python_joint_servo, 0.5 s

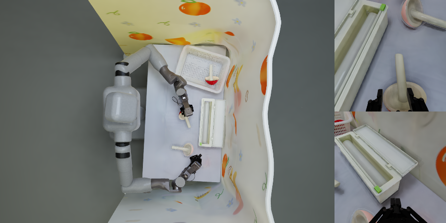R joints -2 58 3 -95 34 21 48, 480 -310 144, 59 62 -51, 72 -69 0, 0. L joints -35 33 51 -109 -18 56 -37, 404 -24 93, 22 -64 -74, -96 -29 -3, 45. Camera 280 -67 1999, -1 3 -100, 100 -1 -1
right.servo_j([-0.041, 1.019, 0.049, -1.653, 0.592, 0.375, 0.843])
right.gripper.move(0.000)
left.servo_j([-0.606, 0.576, 0.885, -1.895, -0.313, 0.976, -0.648])
left.gripper.move(0.045)

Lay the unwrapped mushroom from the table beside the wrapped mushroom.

right.servo_j([-0.042, 1.019, 0.050, -1.653, 0.594, 0.374, 0.844])
left.servo_j([-0.494, 0.555, 0.833, -1.952, -0.327, 0.989, -0.567])
left.gripper.move(0.046)
